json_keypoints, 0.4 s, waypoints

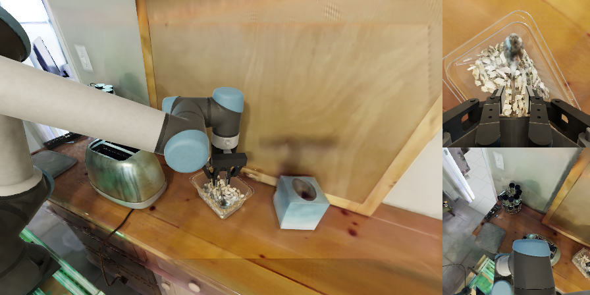R 445 -405 98, -1 1 -100, -58 81 1, 28. Camera 53 -570 533, 75 33 -57, 44 -90 5
{"arm": {"points": [446.3, -405.9, 218.1, 459.4, -424.4, 97.8, 431.5, -385.3, 98.4]}}

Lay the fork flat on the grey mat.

{"arm": {"points": [446.2, -407.0, 228.1, 460.2, -426.7, 108.1, 432.1, -387.3, 108.1]}}
